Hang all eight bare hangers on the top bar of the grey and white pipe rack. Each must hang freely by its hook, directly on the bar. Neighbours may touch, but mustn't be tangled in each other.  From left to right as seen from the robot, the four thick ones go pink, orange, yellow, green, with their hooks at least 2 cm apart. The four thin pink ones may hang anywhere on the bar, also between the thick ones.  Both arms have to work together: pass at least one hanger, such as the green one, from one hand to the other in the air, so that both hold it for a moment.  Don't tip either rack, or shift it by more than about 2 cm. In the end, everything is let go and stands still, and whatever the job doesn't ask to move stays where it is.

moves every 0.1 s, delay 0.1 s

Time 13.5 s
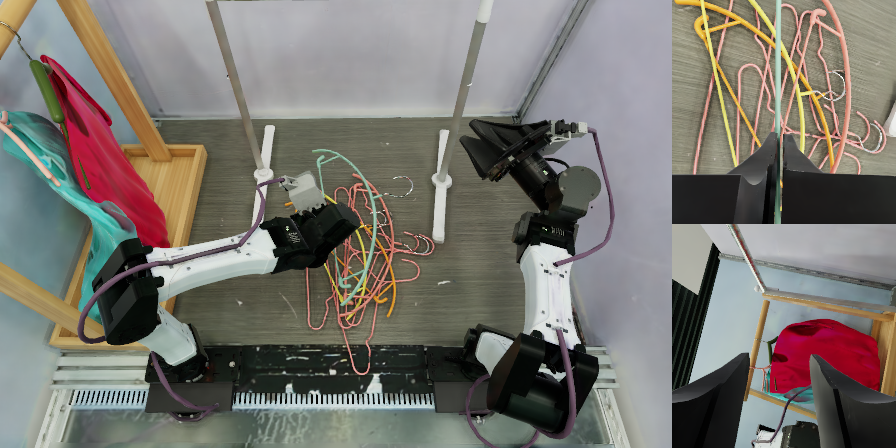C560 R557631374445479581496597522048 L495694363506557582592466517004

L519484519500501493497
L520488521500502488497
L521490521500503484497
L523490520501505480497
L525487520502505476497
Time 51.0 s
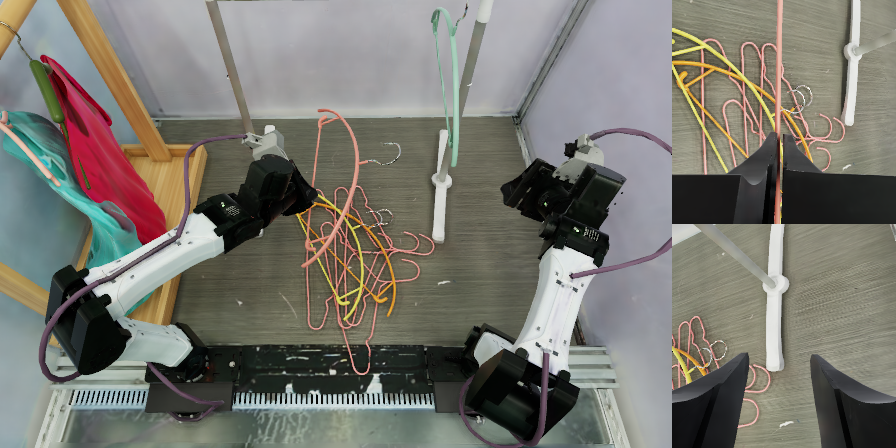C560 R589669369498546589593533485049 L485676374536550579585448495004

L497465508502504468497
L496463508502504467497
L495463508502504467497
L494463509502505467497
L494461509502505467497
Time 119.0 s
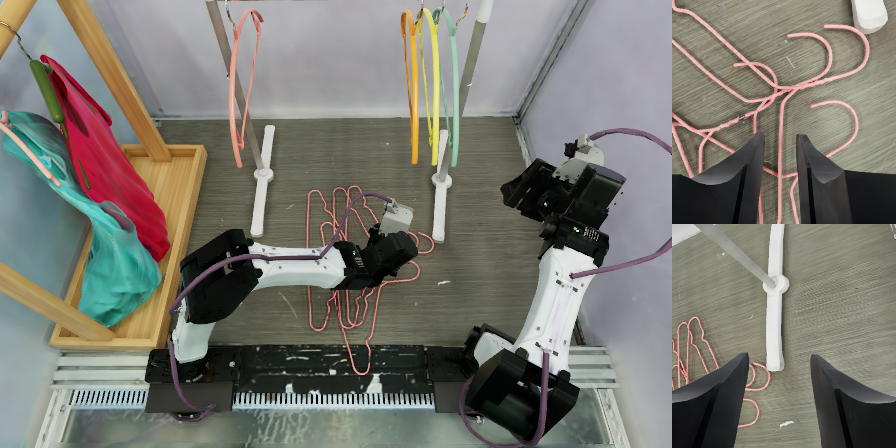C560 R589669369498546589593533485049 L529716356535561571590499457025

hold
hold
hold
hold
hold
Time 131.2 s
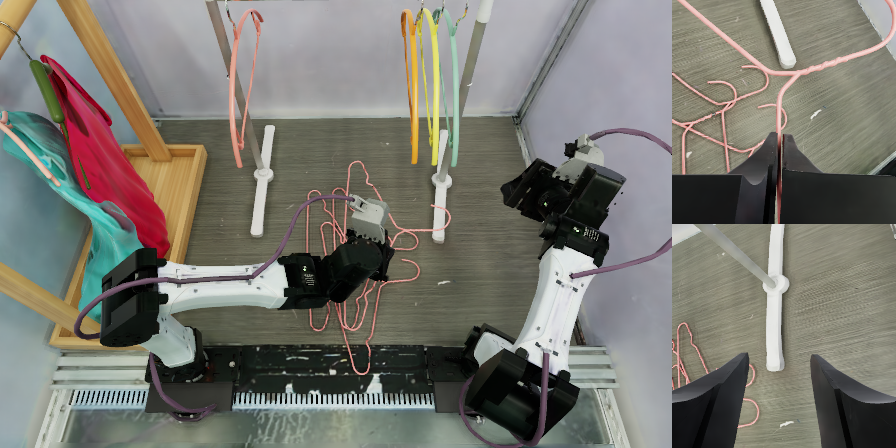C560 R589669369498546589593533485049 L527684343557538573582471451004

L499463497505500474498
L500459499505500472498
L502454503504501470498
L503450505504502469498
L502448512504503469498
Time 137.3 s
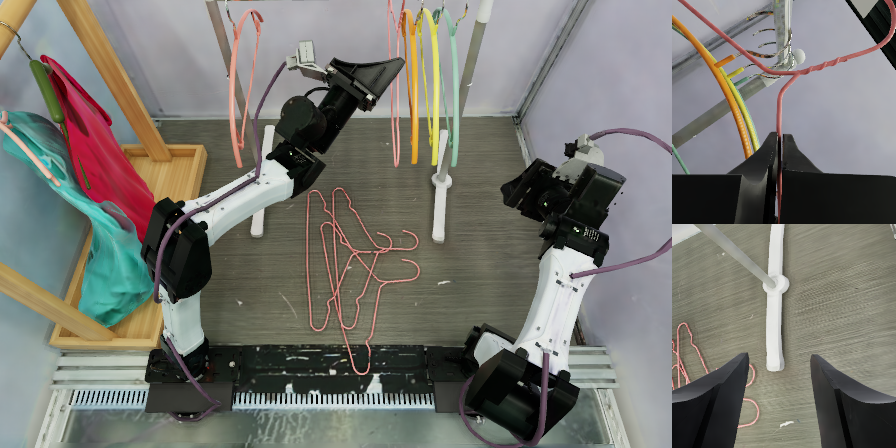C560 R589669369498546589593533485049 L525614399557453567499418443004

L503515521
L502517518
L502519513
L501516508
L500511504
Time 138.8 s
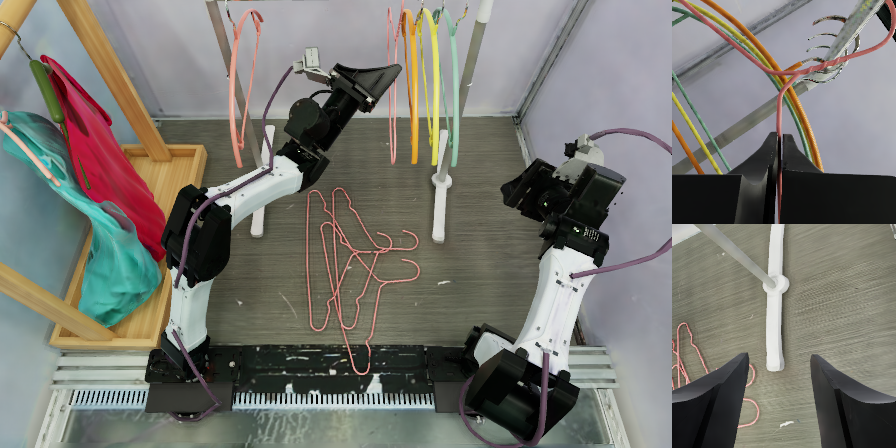C560 R589669369498546589593533485049 L526625408559454567499417444004

L499511501
L499512501
L500512501
L499512501
L500512501
L500512501
L500512501
L500512501
L500512501
L500511501
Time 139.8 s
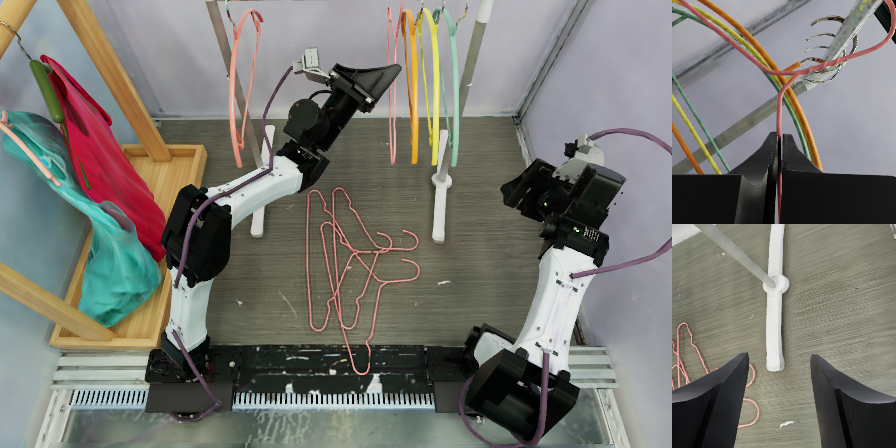C560 R589669369498546589593533485049 L526626408558453566499418443004

L500507501
L499502500
L500503501
L500503501
L500503501
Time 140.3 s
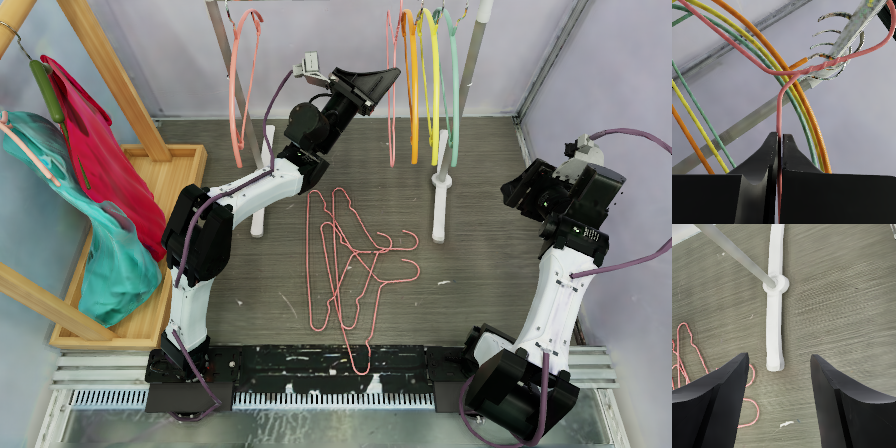C560 R589669369498546589593533485049 L526627408558453566498418443004

L500503501
L500503501
L500503501
L501503501
L501503501
L501503501
L501503501499500501530
L501502501499500501530
L501503501499500501525
L500502501
L501502501
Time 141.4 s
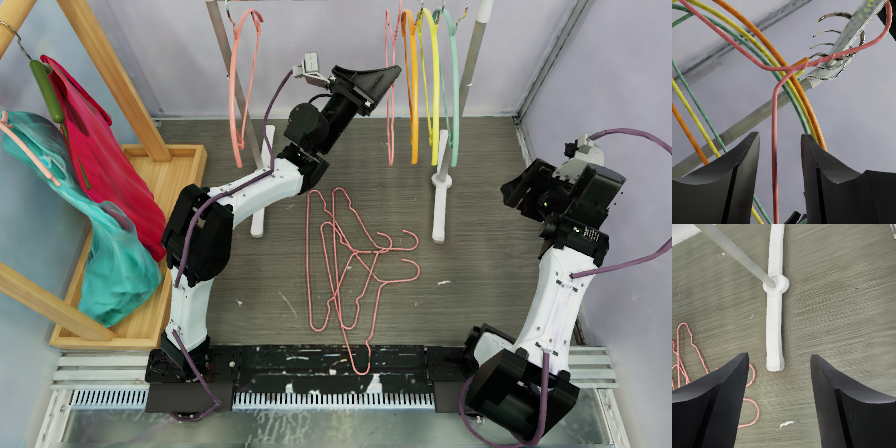C560 R589669369498546589593533485049 L526628408558453567498418443032

hold
hold
L495503497499500501518
L490506494499500501518
L479511486499499502513
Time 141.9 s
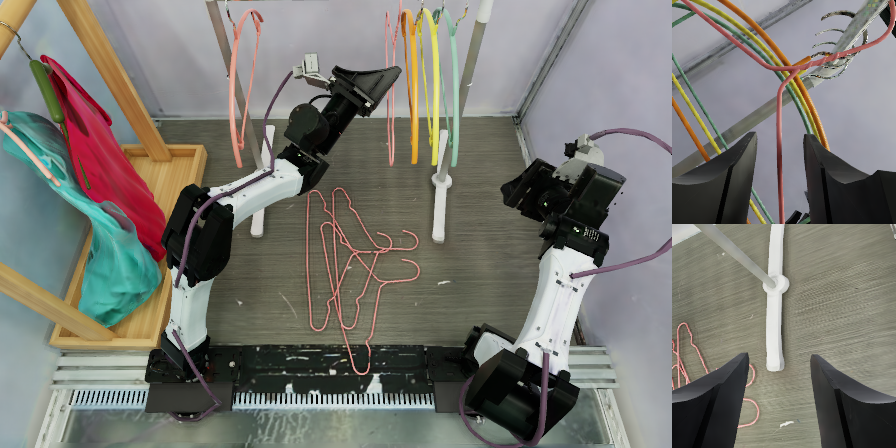C560 R589669369498546589593533485049 L526630408559455567499417445043

L468504476
L469485474505500498500
L471475467508500500500
L475475464509500504500
L477488461507499508500
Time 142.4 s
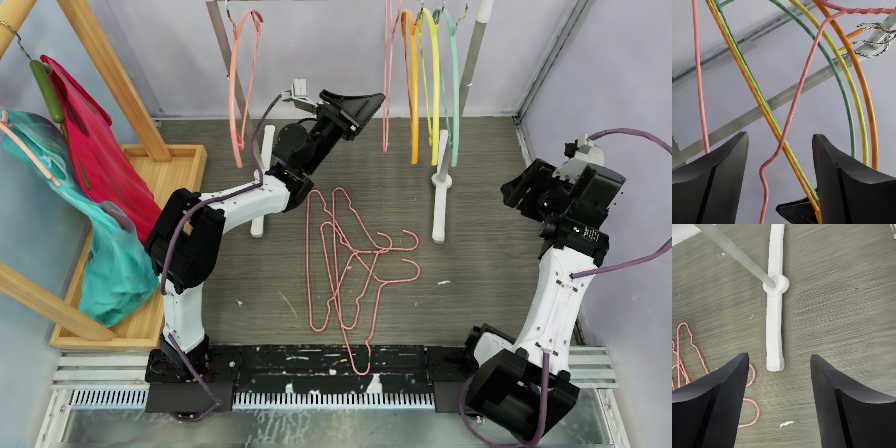C560 R589669369498546589593533485049 L519643405561465571506413451050

L482498462506498514500
L487506464505498518500
L493507472504498517500
L496513472502498519500
L500519469501498522500
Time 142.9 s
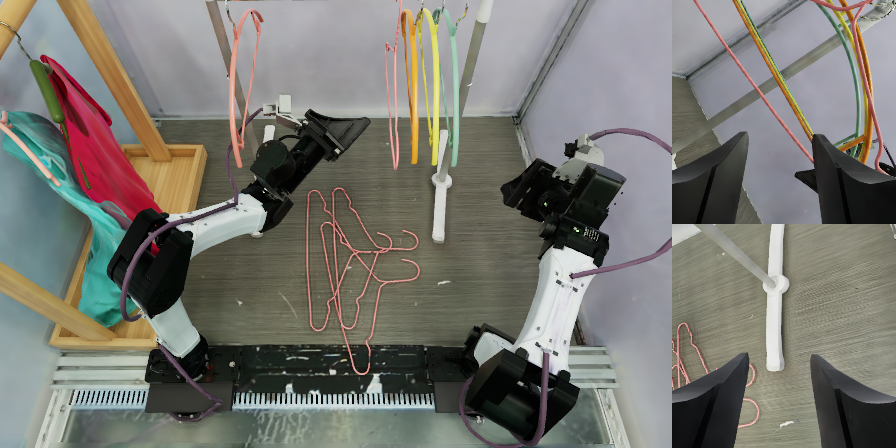C560 R589669369498546589593533485049 L511647394564473572521416450050

L501516473501499518500
L500518471501498520480
L498519473501496522480
L496516478501496518485
L497519475500496520500
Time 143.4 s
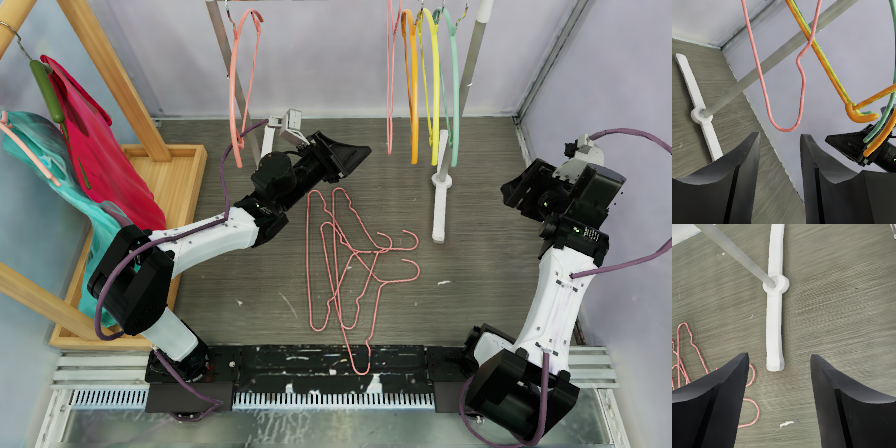C560 R589669369498546589593533485049 L513657384569491572540422451031

L496522475500495522500
L496518481500495518500
L498521476500495521500
L496524476501495522500
L495519481501495519500
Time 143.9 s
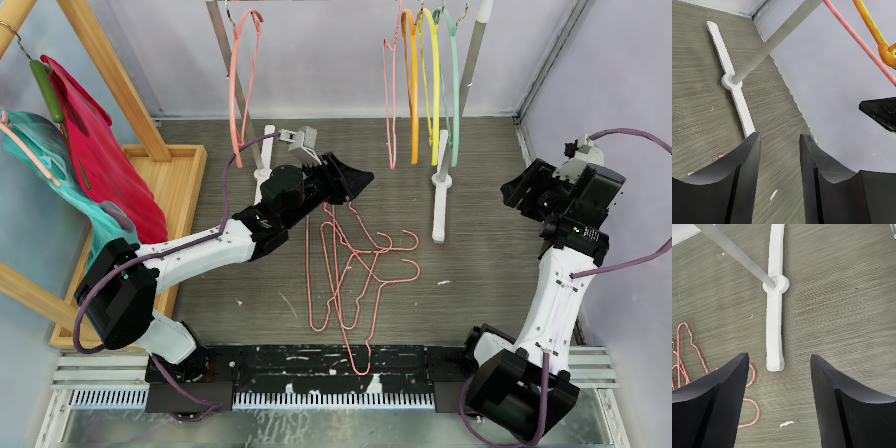C560 R589669369498546589593533485049 L514666375568507573556431454030

L496521477501495520500
L495523478501494522500
L494517483501494518500
L496519479501495520500
L494520480501494521500
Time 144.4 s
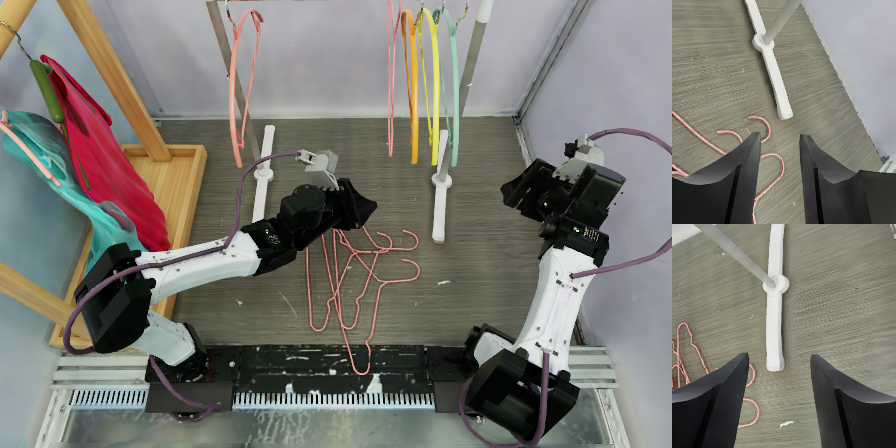C560 R589669369498546589593533485049 L516677367564524573571444456030

L495514484502494518500
L498517481502495519500
L499520482502495520500
L499516487502494518500
L501520484501495519500
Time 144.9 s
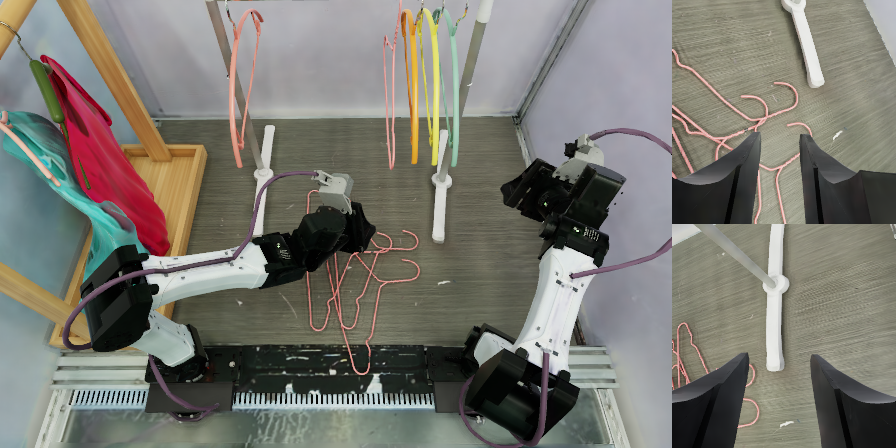C560 R589669369498546589593533485049 L515689357555540574583462459030

L500521485501494519500
L500517487502494517500
L500522485502494518500
L499525484502494517500
L500525485502493516500
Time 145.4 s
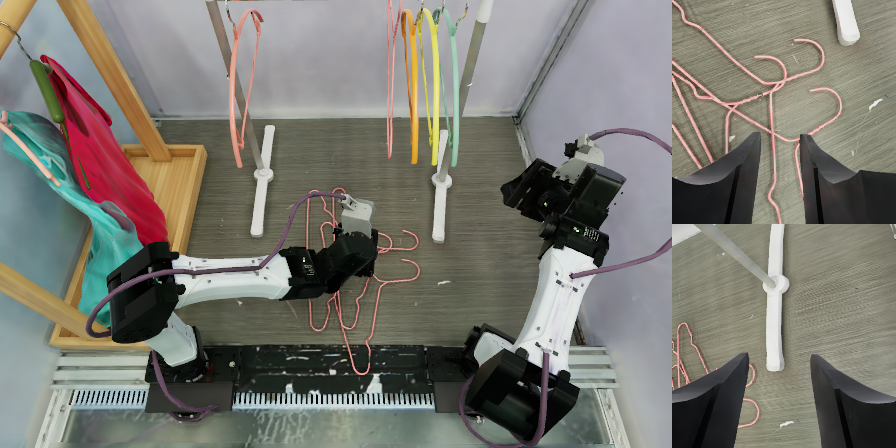C560 R589669369498546589593533485049 L517701349543553573590482460030

L499514491502494511500
L499510495502494509500
L499505499503494505500
L501505499503494504500
L502506497503496504500
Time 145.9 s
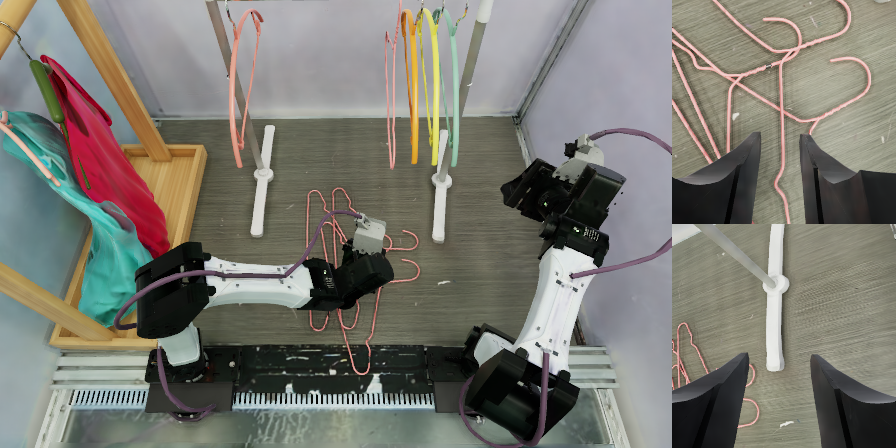C560 R589669369498546589593533485049 L517712345533560573592495462030

L502504498503496503500
L502500500504496502500
L502498501504496501500
L503497502504497500500
L503495502504497500500
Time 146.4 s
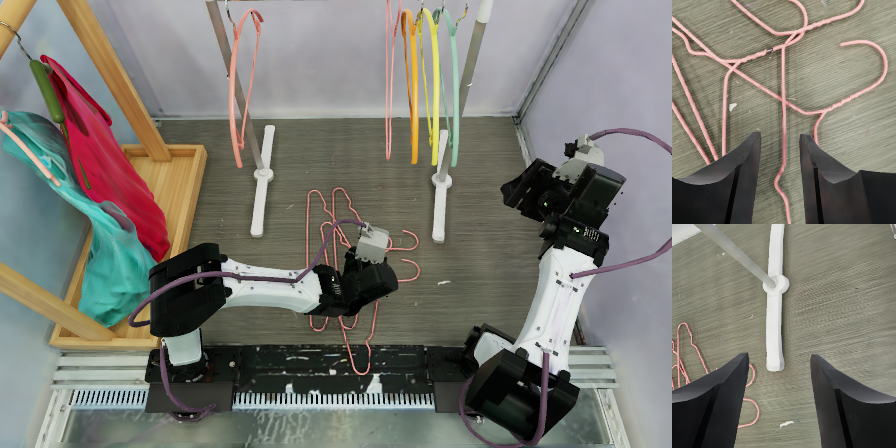C560 R589669369498546589593533485049 L516718343530562573593499463030

L503495503504497499500
L503496502504497499500
L503496502505497499500
L503496502504497499500
L502495502504497499500
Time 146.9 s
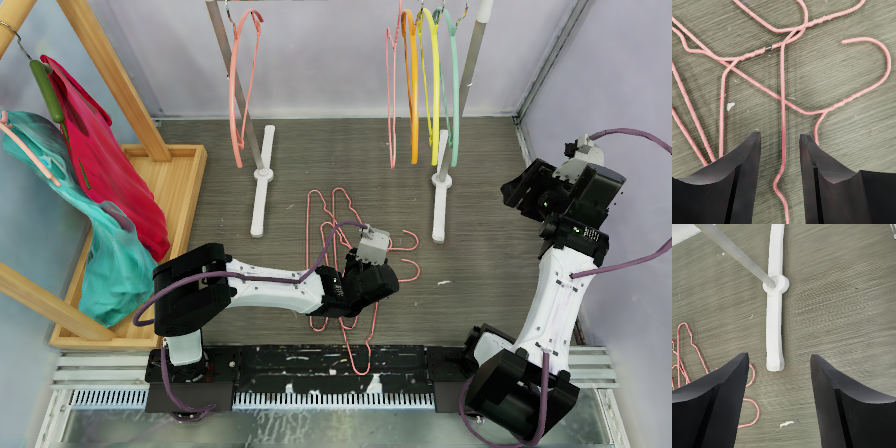C560 R589669369498546589593533485049 L517719343529562573593499463030

L501494502504497499500
L501493502504497499500
L500493502504497499500
L500494502504497500500
L500494502504497500500
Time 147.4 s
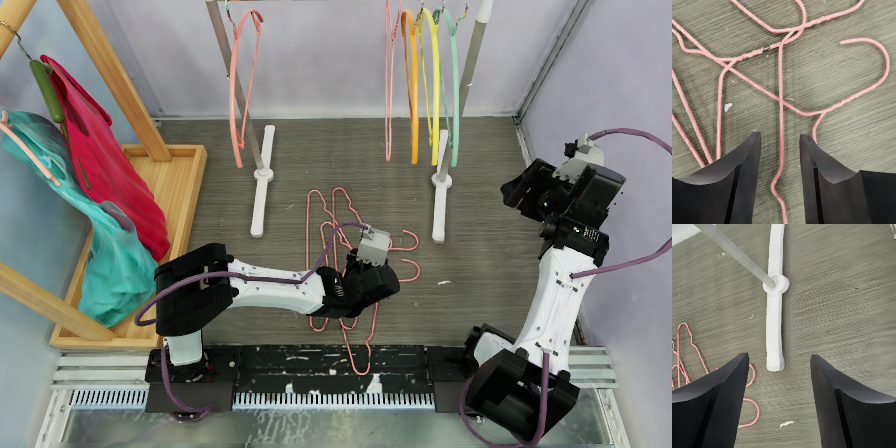C560 R589669369498546589593533485049 L517720343530562573593499463030

L500494502504497500500
L500494502504497500500
L500493502504498500500
L500494502504498500500
L501495502503498499500
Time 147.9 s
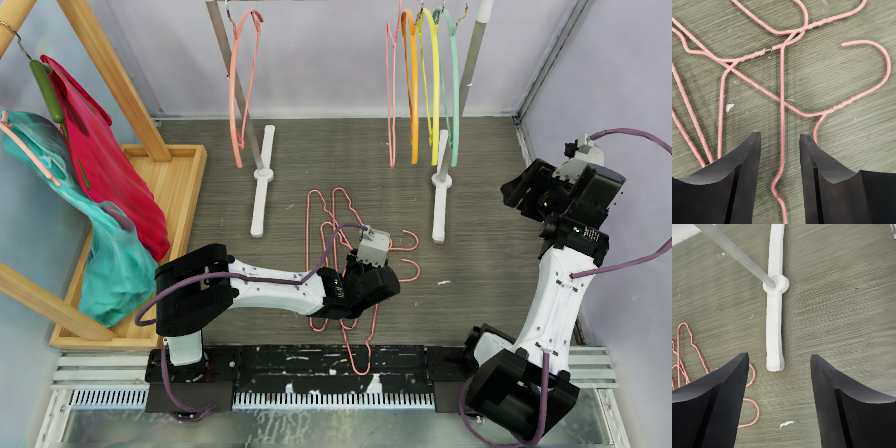C560 R589669369498546589593533485049 L517719343529560574593500464030

L501495502
L501496501
L501496501
L501496501
L501497501
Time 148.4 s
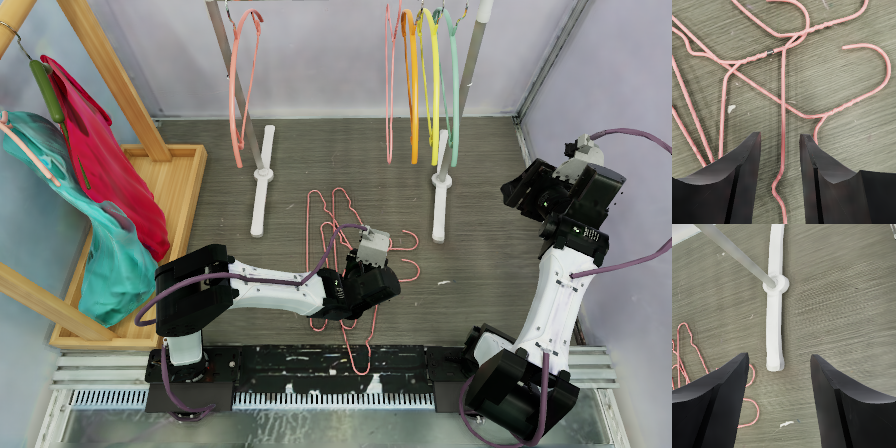C560 R589669369498546589593533485049 L517719344528559575594500465030

L501497501
L501497501
L501497501
L501497501
L501497501
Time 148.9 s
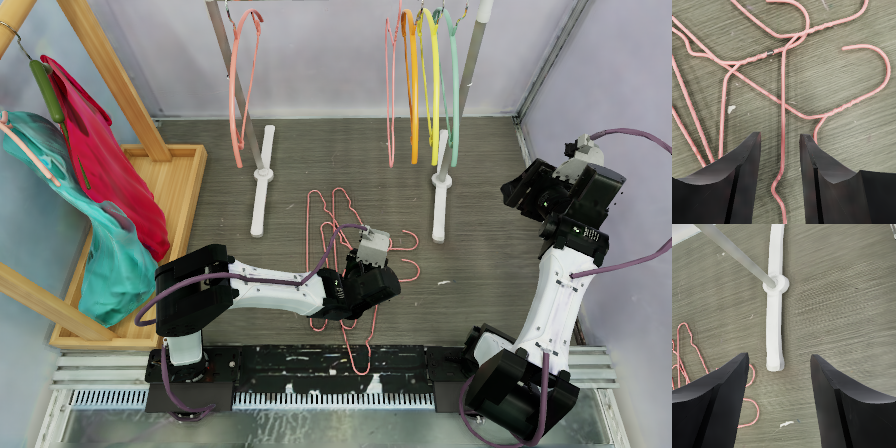C560 R589669369498546589593533485049 L517719344528559576594500465030

L501497500
L501498500
L501498500
L501498500
L501498500
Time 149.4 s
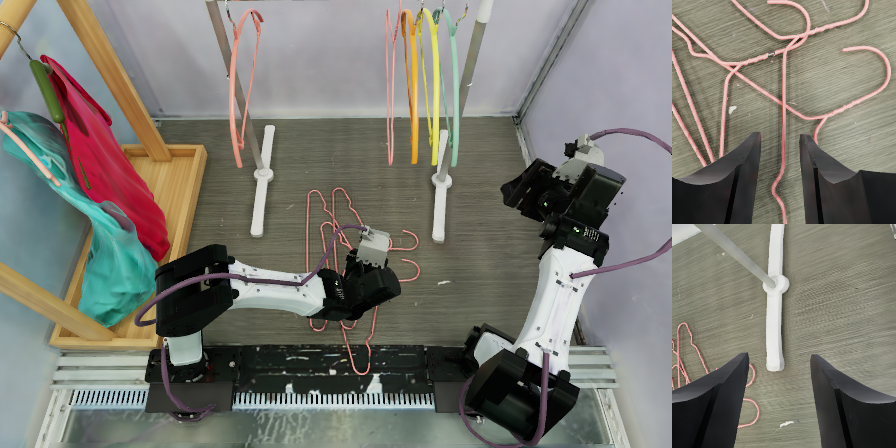C560 R589669369498546589593533485049 L517719344528559576594500466030

hold
hold
L501498500
hold
L501498500
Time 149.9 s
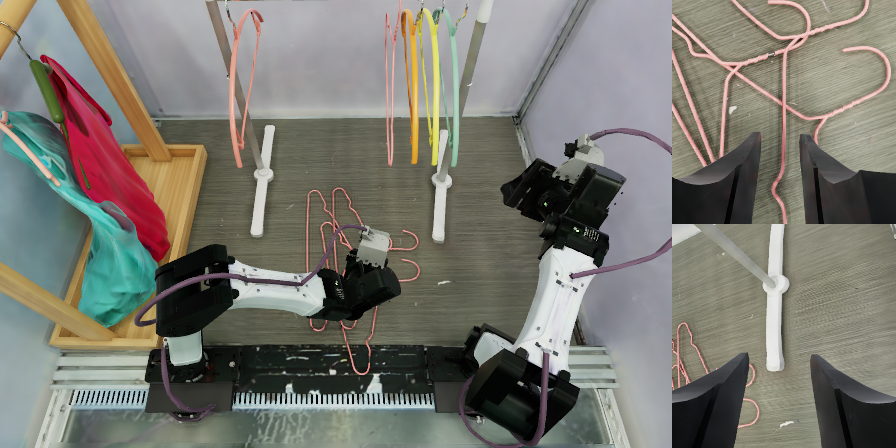C560 R589669369498546589593533485049 L517719344528559576594500466030

hold
L501498500
hold
L502509500
L502517500
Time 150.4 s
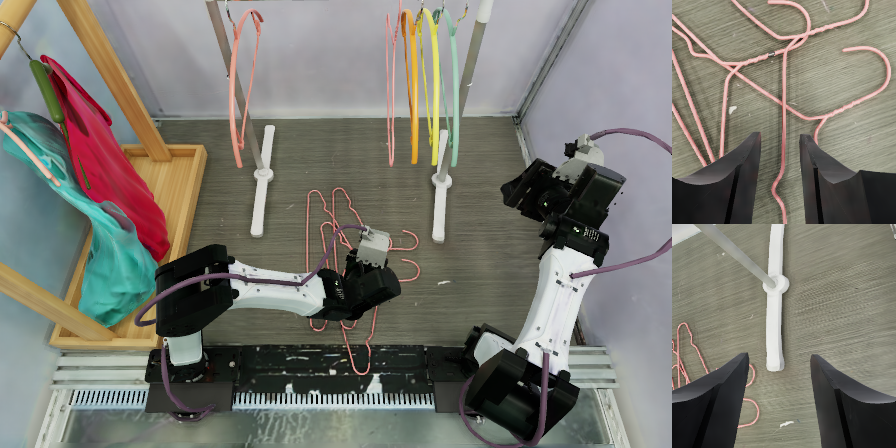C560 R589669369498546589593533485049 L517719344528559576594500466030

L502523500
L499526500
L496526499
L495523499
L495520499
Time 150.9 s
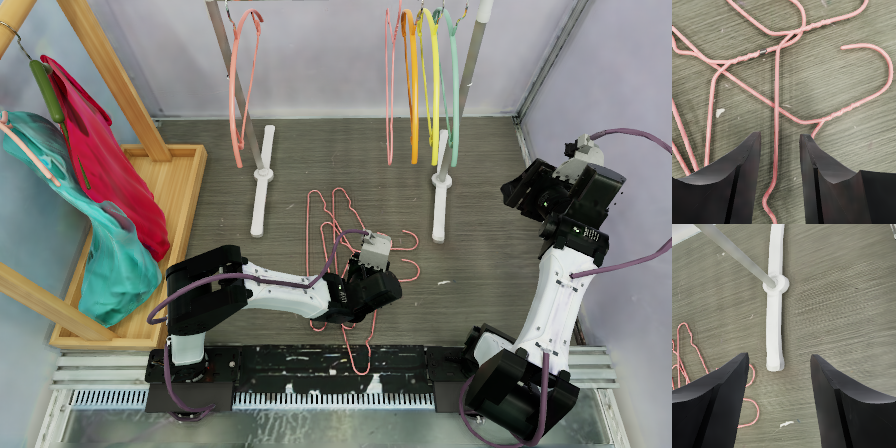C560 R589669369498546589593533485049 L519724344529558576594499466030

L495519499
L494517499
L493517499
L493518499499500503500
L492518499499500503500
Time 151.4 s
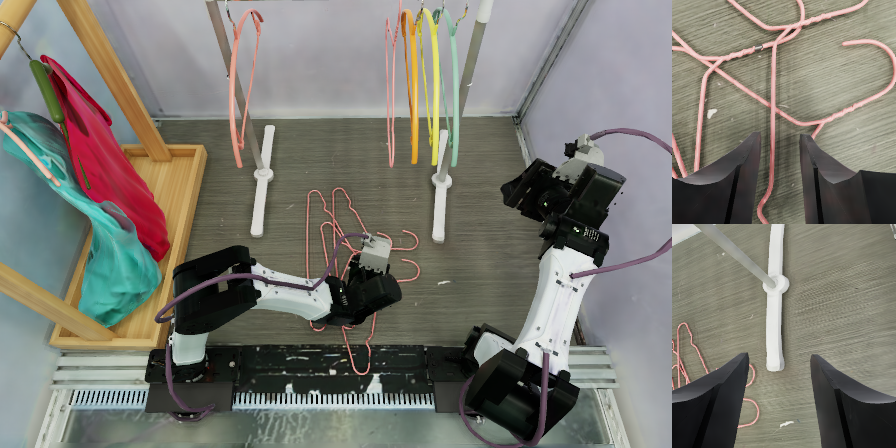C560 R589669369498546589593533485049 L519727344529557577594498466030

L492516498499501503500
L492513498499501503500
L492511499
L493510499
L493510499499500503500
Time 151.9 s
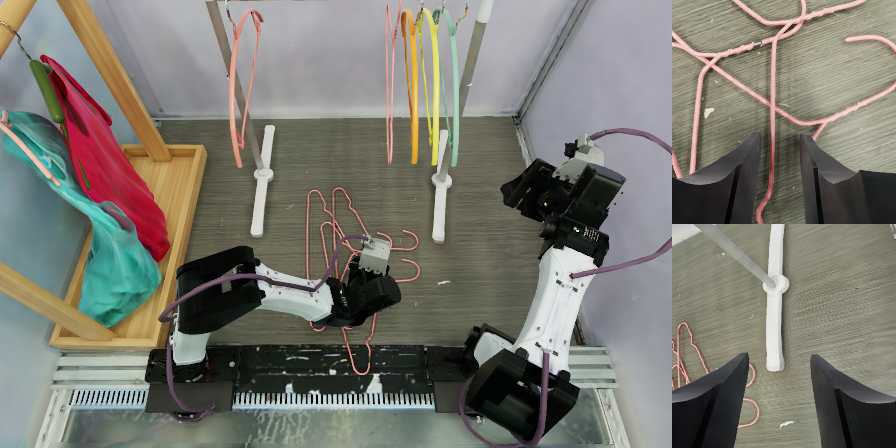C560 R589669369498546589593533485049 L519728344529557577594498466030

L492510498499500503500
L492510498499500503500
L492511499499501503500
L492510499499501503500
L492510498499501503500
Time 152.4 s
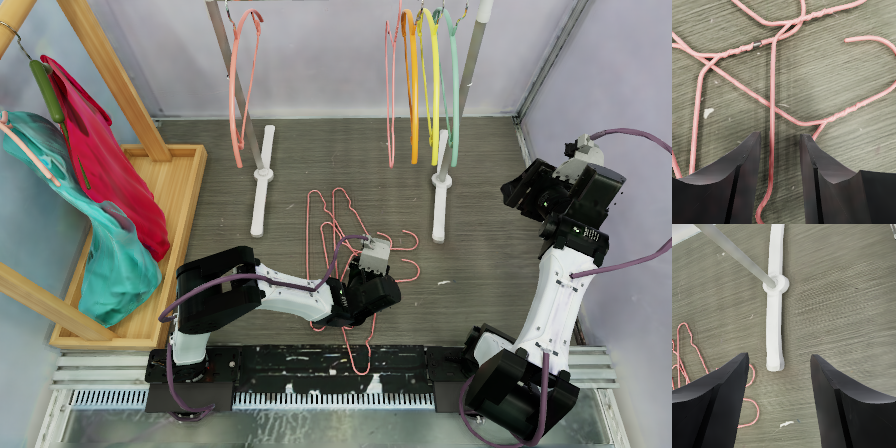C560 R589669369498546589593533485049 L519728344529557577594497466030

L492511498499500503500
L491511498499500504500
L491511498499500504500
L491511498499501504500
L491511498499501504500
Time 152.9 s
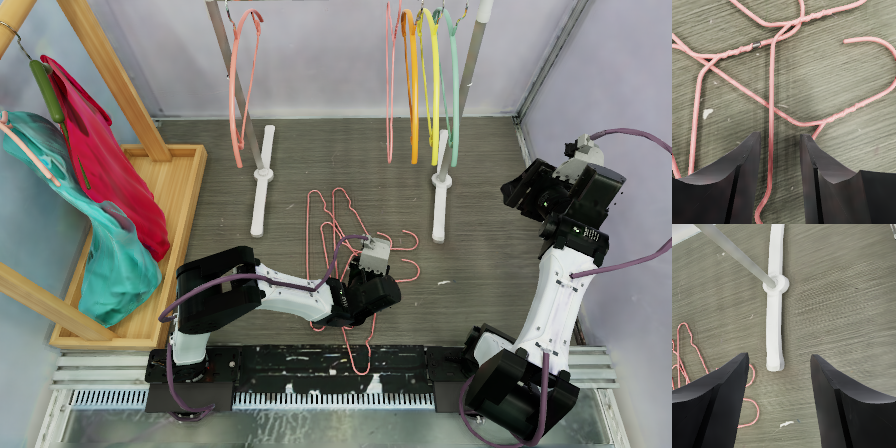C560 R589669369498546589593533485049 L520728344530557577594497466030

L491511498499500504500
L491511498499500504500
L491511498499500504500
L491511498499501504500
L491511498499501504500
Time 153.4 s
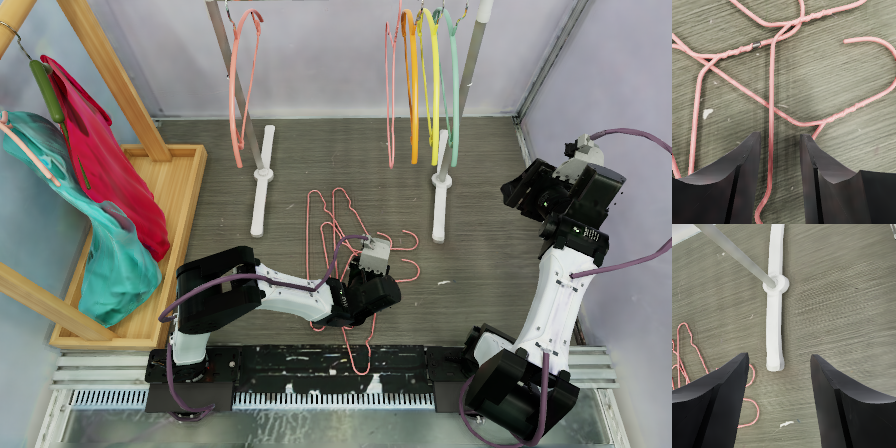C560 R589669369498546589593533485049 L520728344530557577594497466030

L491511498499500504500
L491511498499500504500
L491511498499500504500
L491511498499501504500
L491511498499500504500
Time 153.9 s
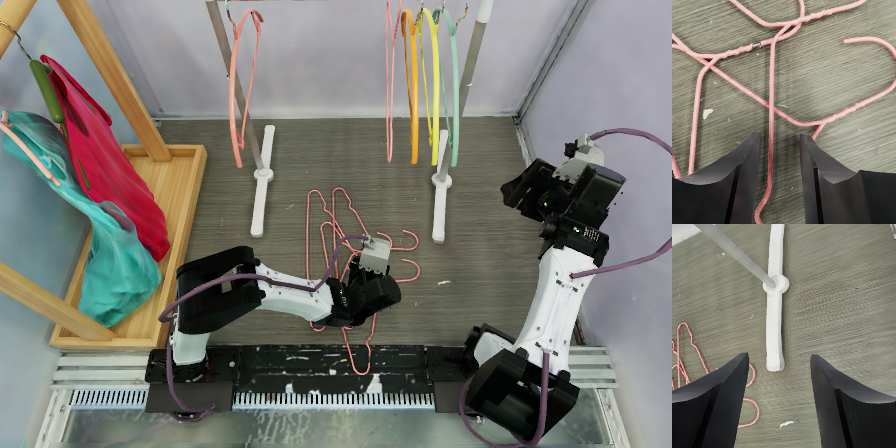C560 R589669369498546589593533485049 L520728344529557577594497466030

L492510498499500504500
L493509499499500503500
L493508499499501503500
L493508499
L493508499
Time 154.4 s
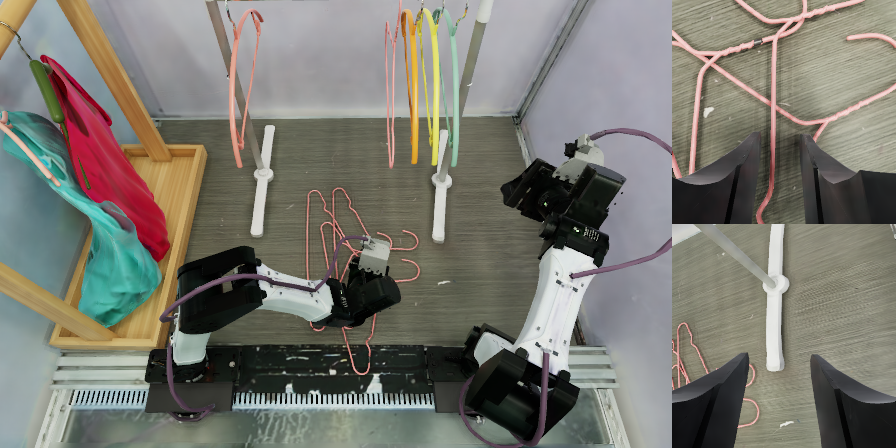C560 R589669369498546589593533485049 L519729344529557577594498466030

L493508499
L494507499
L494507499
L495506499
L496508499
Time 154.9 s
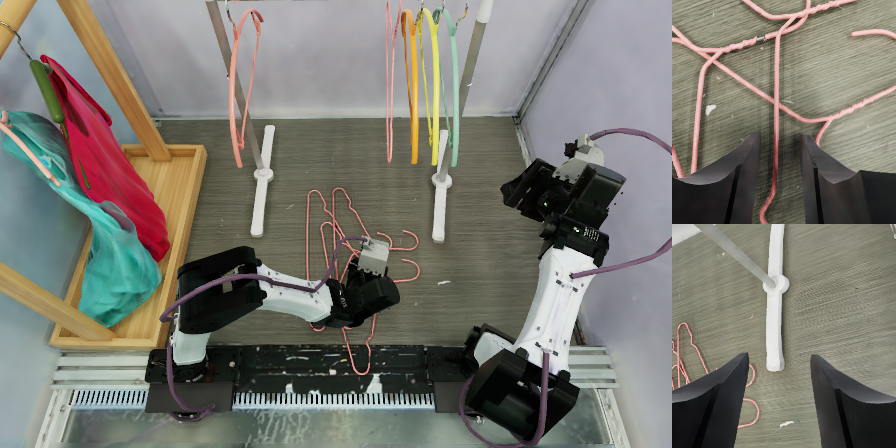C560 R589669369498546589593533485049 L518730344529558576594499466030

L496511499
L497510500
L498507500
L498506500
L497506499
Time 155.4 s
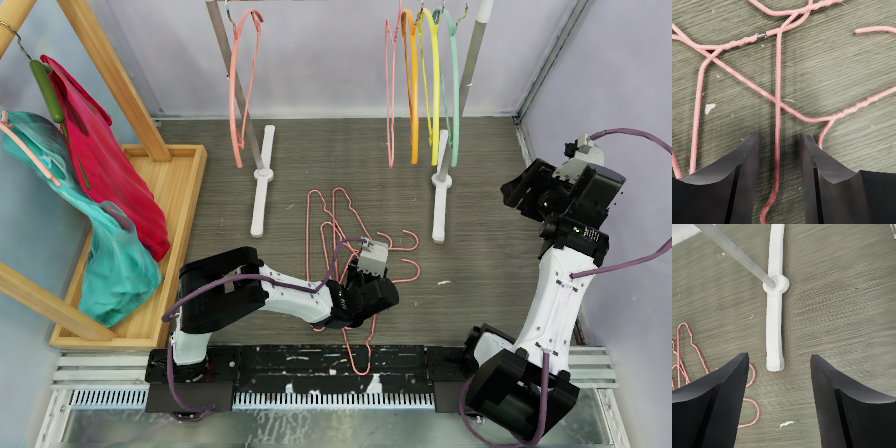C560 R589669369498546589593533485049 L518731344528558577594499466030

L497506499
L497506499
L497506499
L497506499
L497506499
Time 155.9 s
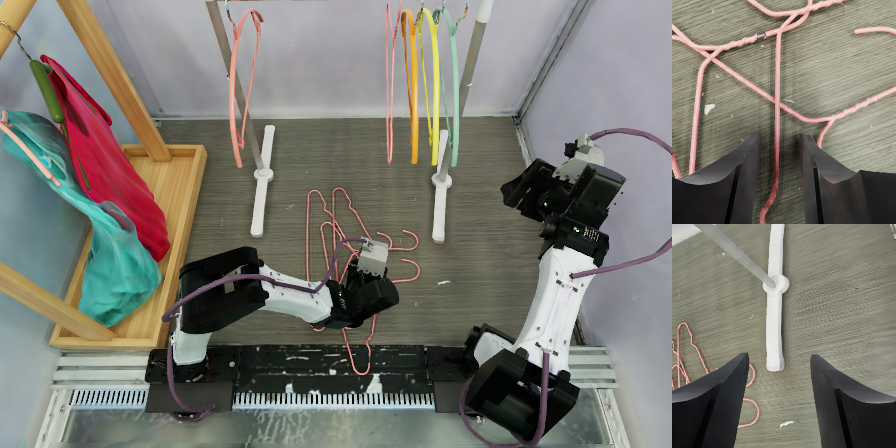C560 R589669369498546589593533485049 L518731344529557577594498466030

L497506499
L497506499
L497506499
L497506498
L497505498
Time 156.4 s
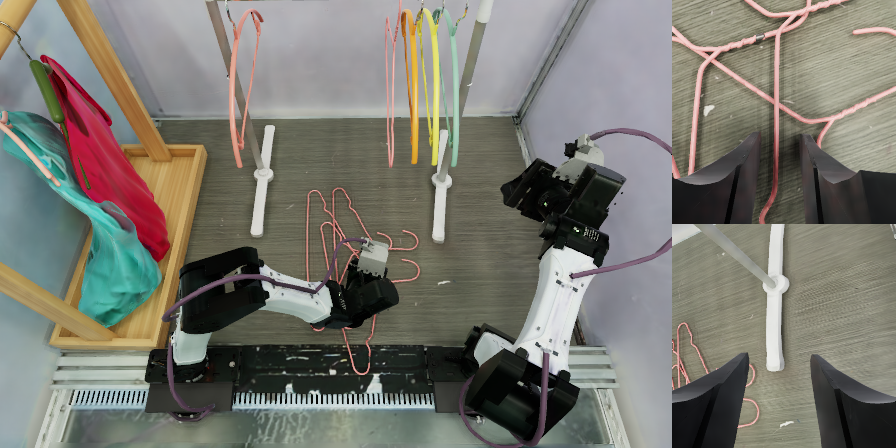C560 R589669369498546589593533485049 L518731344529557577594499466030

L497505497
L497506498
L497505497
L497506497
L497505497
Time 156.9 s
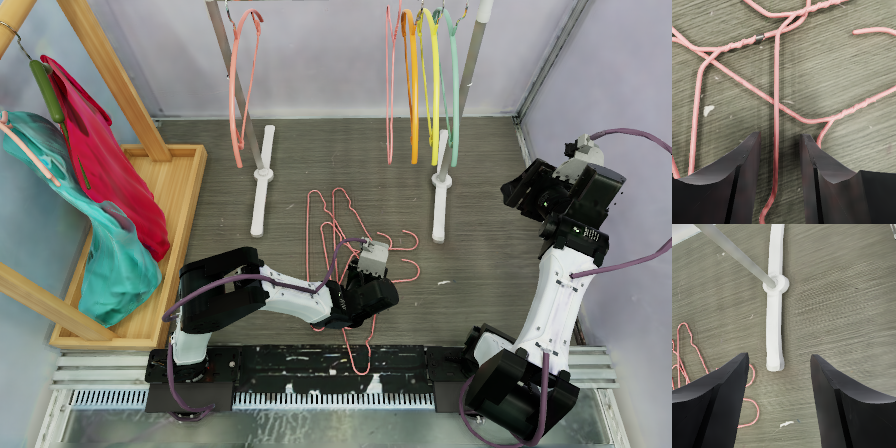C560 R589669369498546589593533485049 L518731344529557577594499465030

L497506498
L497506498
L497505498
L497506497
L497505497
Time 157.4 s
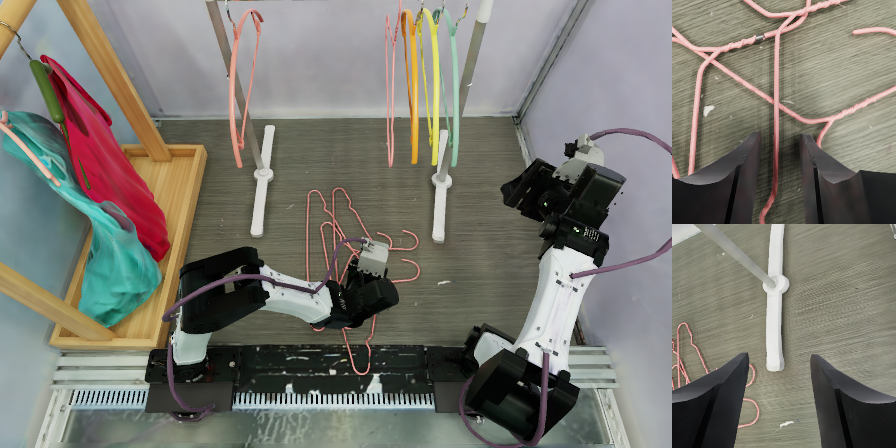C560 R589669369498546589593533485049 L518731344529557577594499465030

L497506497
L497506498
L497506498
L497506498
L497505497
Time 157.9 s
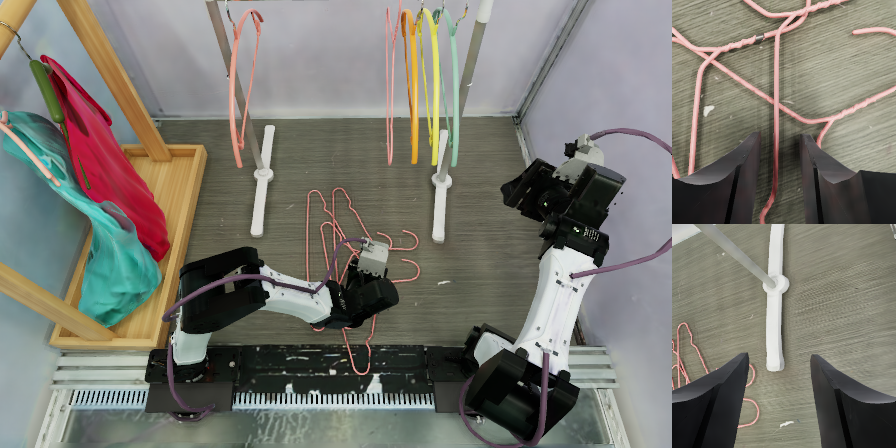C560 R589669369498546589593533485049 L518731344529557577594499465030

L497505497
L497505497
L497505497
L497505498
L497505498
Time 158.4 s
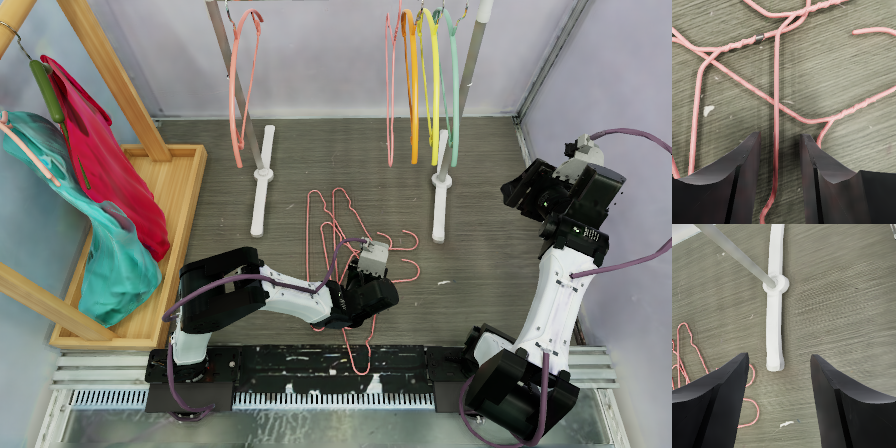C560 R589669369498546589593533485049 L518731344529557577594499465030

L497505498
L497505497
L497505497
L497505497
L497505497
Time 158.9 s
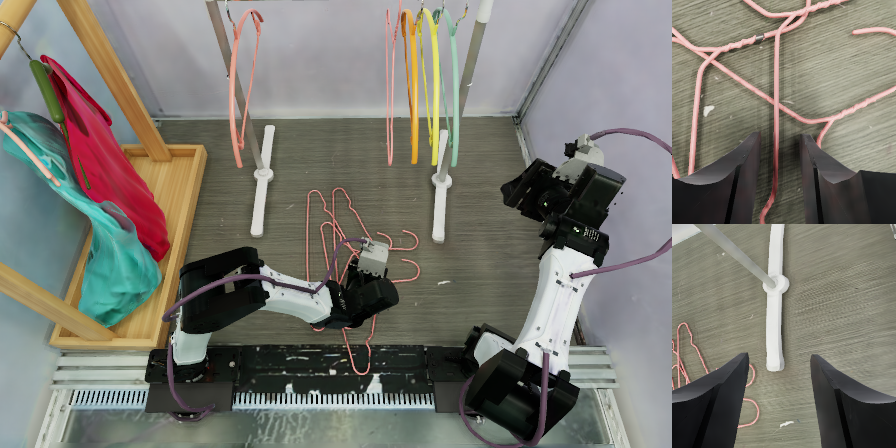C560 R589669369498546589593533485049 L518731344529557577594499465030

L497505497498500502470
L497505498498500502470
L498505497498500501481
L498505497
L498505497
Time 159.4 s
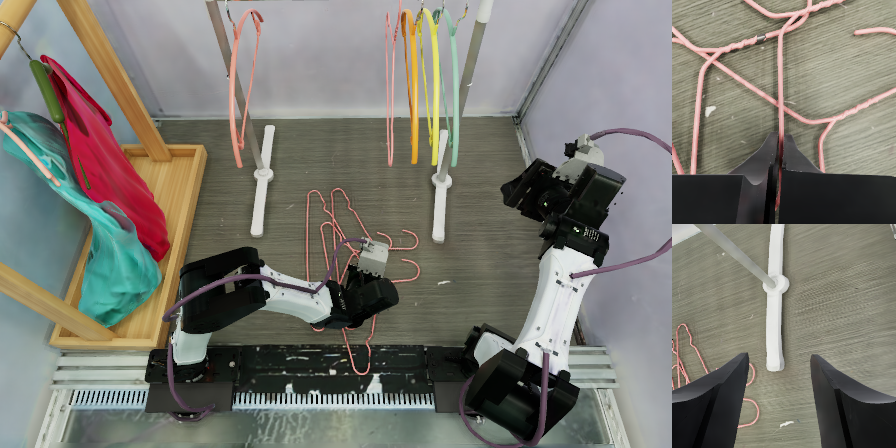C560 R589669369498546589593533485049 L518731344529557577594499465003

L498505497
L499495498
L501484499499500499498
L500469500
L499454500500500498498
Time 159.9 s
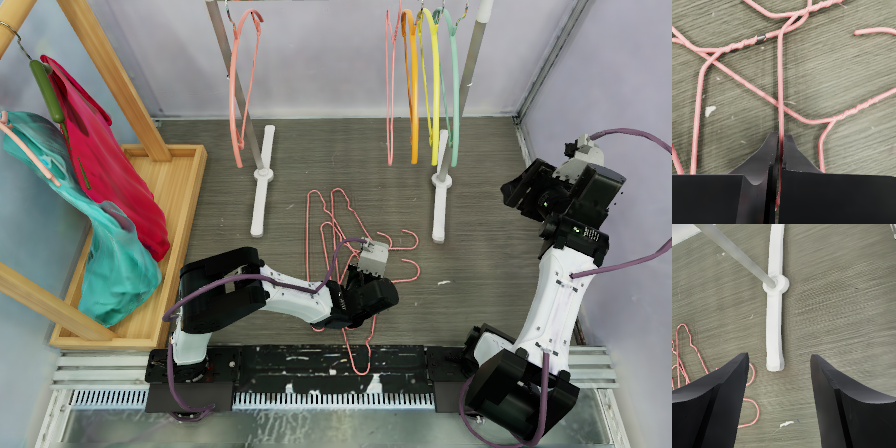C560 R589669369498546589593533485049 L518731344529557577594500465003

L494438504501499491498
L493423511503499482498
L490422517505498473498
L484433521506497471498
L484446521507497470498
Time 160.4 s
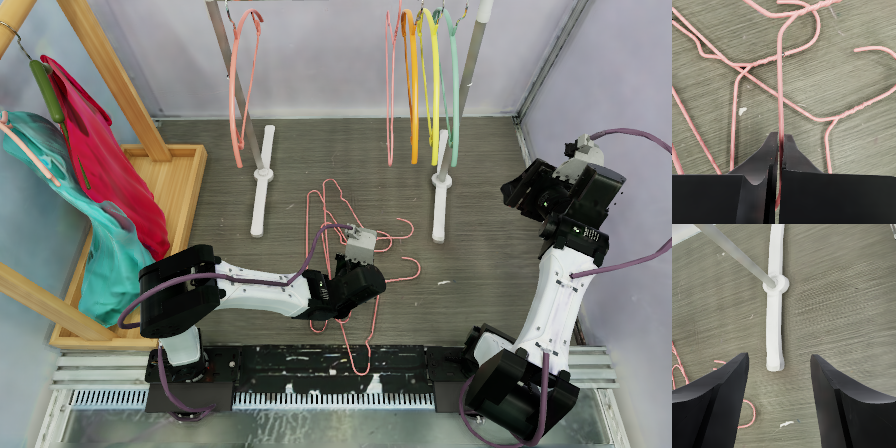C560 R589669369498546589593533485049 L512717346533555577594491466003

L489451520507498468498
L495450519508499468498
L500446518509500468498
L508448514508501473498
L512455509507502480498
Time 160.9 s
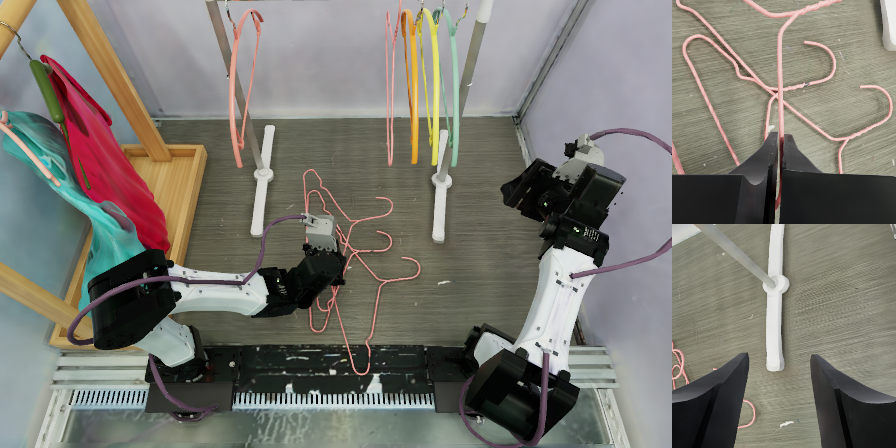C560 R589669369498546589593533485049 L502710351541544580591470470003

L514461506506502485498
L512466504505501488498
L509468504505500489498
L508470504505500490498
L508470505505500490498
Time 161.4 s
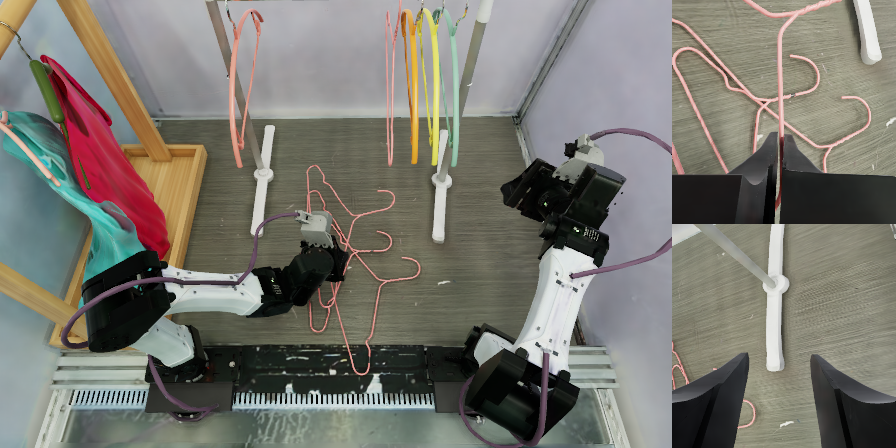C560 R589669369498546589593533485049 L503708352544540580588464469003

L508470504505500490498
L508471504505500491498
L507471504505500491498
L507471504505500491498
L507472504504500491498
L507472504504500491498
L507472504504500491498
L507472504504500491498
L507472504505500491498
L507473504504500492498
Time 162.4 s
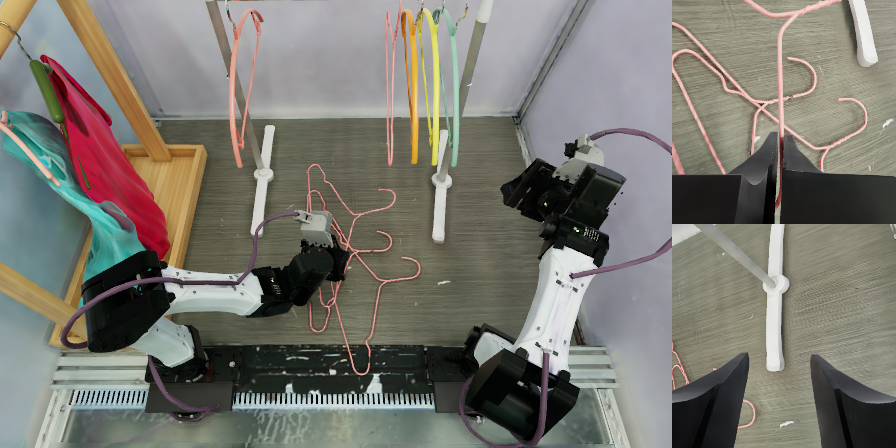C560 R589669369498546589593533485049 L504706352545538581587463469004

L506477504504500493498
L504484503503500495498
L504485503502500496498
L504486502502500496498
L504487502502500497498
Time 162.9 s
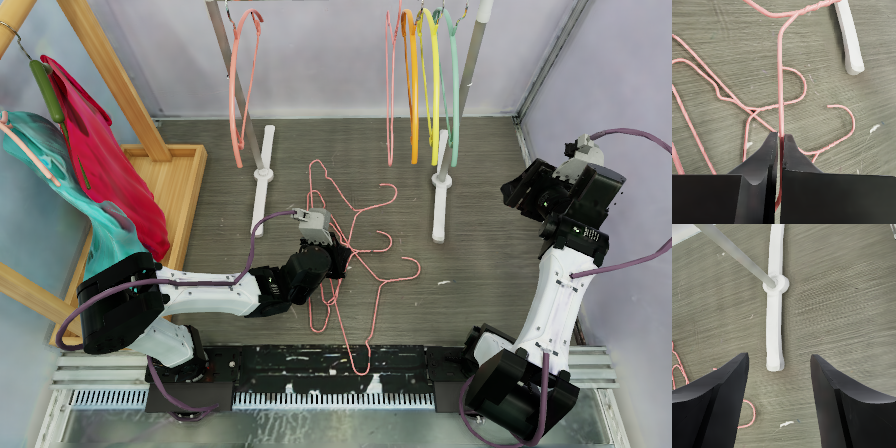C560 R589669369498546589593533485049 L505703353547535581586460468004

L503487502502500497498
L503487503502500497498
L503487503502500497498
L500482505502500496498
L496477508502500496498
L499470501504502492498
L503467493506504489498
L514470478508507485498
L520474468509508483498
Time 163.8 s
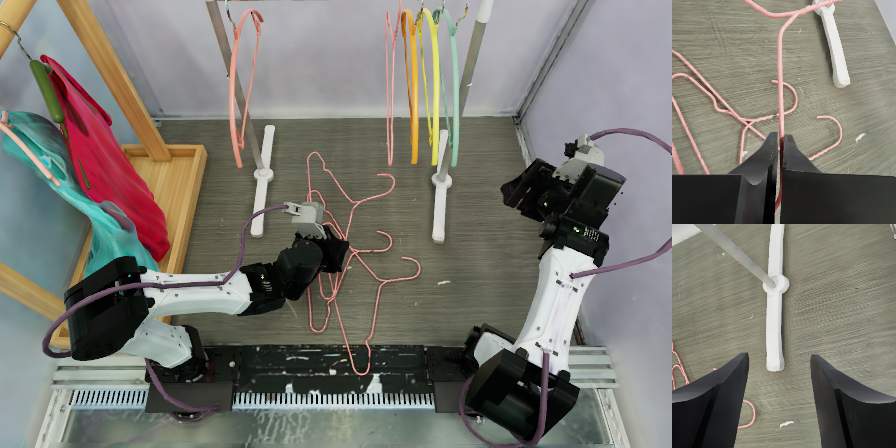C560 R589669369498546589593533485049 L504697354549529582583455467004

L522478469508508484498
L521469470509506480498
L518461473510504476498
L514453473510504473498
L512448473510505471498
